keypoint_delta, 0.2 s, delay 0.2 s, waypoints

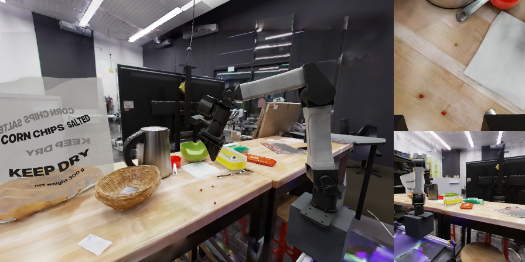R 76 204 578, -34 92 18, 37 -4 93, 22. Camera 327, 0 17 99, 100 -3 0

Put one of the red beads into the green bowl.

R445535469546512468530516464
